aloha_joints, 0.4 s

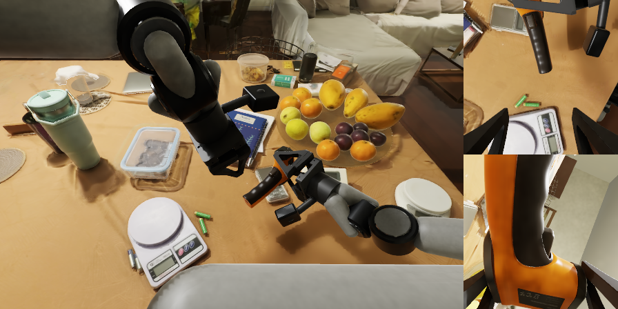R joints -25 73 -74 -135 -75 29 6, 423 -59 148, 78 59 -21, -7 42 90, 72. L joints -97 63 -85 -132 82 54 -8, 343 64 250, 16 -32 -93, -90 -43 -1, 58. Torso joints 565. Base. Camera 63 59 549, 70 1 -71, 1 -100 0
[-1.686, 1.103, -1.487, -2.312, 1.426, 0.934, -0.142, 0.64, -0.437, 1.272, -1.289, -2.357, -1.306, 0.501, 0.097, 0.80, 0.565, 0.000, 0.000, 0.000]

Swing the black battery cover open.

[-1.671, 0.859, -1.498, -2.186, 1.668, 0.867, 0.105, 0.56, -0.362, 1.291, -1.300, -2.355, -1.220, 0.630, 0.301, 0.35, 0.565, 0.000, 0.000, 0.000]
